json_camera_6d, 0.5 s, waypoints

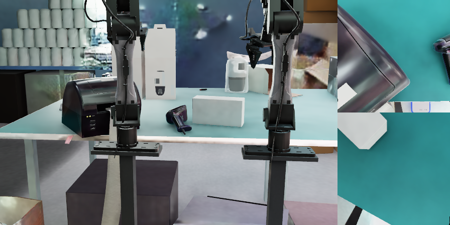R 349 -180 1390, -8 87 49, 90 -15 41, 94. L -143 -237 1390, 8 77 63, 99 1 -13, 94. Camera 369, -1 -98 -21
{"right": {"position": [0.349, -0.180, 1.390], "rotation": [-0.433, -0.470, 0.769, 0.898, -0.148, 0.415], "gripper": 0.094}, "left": {"position": [-0.143, -0.237, 1.390], "rotation": [0.100, -0.633, 0.768, 0.992, 0.005, -0.125], "gripper": 0.094}}

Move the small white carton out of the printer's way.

{"right": {"position": [0.282, -0.136, 1.461], "rotation": [-0.897, -0.244, 0.368, 0.417, -0.199, 0.887], "gripper": 0.094}, "left": {"position": [-0.143, -0.237, 1.390], "rotation": [0.100, -0.633, 0.768, 0.992, 0.005, -0.125], "gripper": 0.094}}
